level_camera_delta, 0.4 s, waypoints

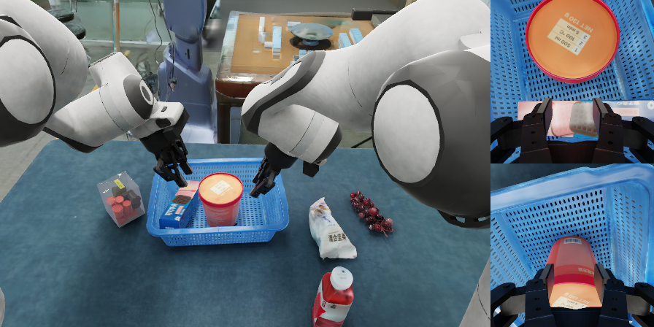R 39 617 622, -41 91 6, -16 0 -99, 40. L -147 616 655, 41 91 -7, -16 0 -99, 40. Camera 771, 1 66 75, 100 -2 0

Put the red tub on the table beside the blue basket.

R481541505500500501501 L518541497500500500501
